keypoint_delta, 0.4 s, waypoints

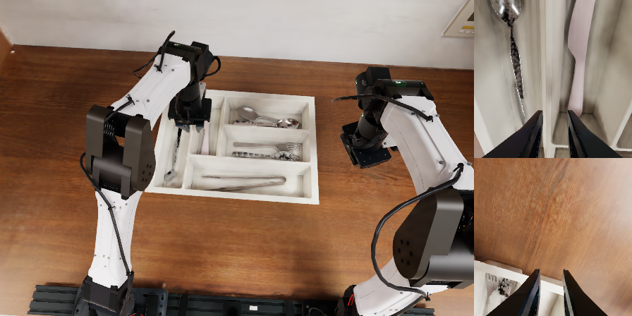R 291 655 325, 13 99 2, 26 -1 -96, 21. L -104 721 446, -1 100 -6, 100 1 -4, 24. Camera 794, 2 90 45, 100 -2 0

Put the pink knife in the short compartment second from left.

R500501501499500502501499494 L437453479500500531509501530
